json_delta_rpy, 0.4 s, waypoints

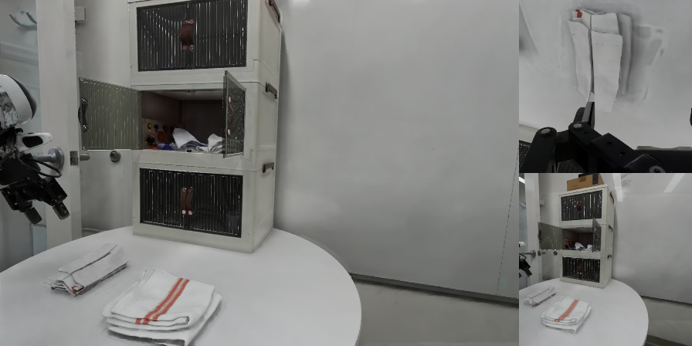R 545 198 149, 31 -28 -91, 10 96 -26, 87. Camera 39 -379 351, 98 15 -11, 16 -99 4

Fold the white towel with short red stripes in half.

{}
